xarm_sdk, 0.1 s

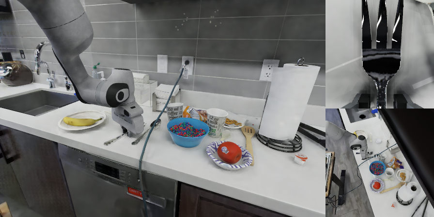R 535 160 11, 0 0 -100, -10 -100 0, 26. Camera 137 -371 400, 72 58 -38, 64 -77 1
arm.set_servo_cartesian([535.5, 160.4, 11.2, 179.9, -0.1, -5.6])
arm.set_gripper_position(279)

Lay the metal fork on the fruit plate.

arm.set_servo_cartesian([532.1, 159.2, 17.8, 179.9, -0.1, -5.5])
arm.set_gripper_position(134)
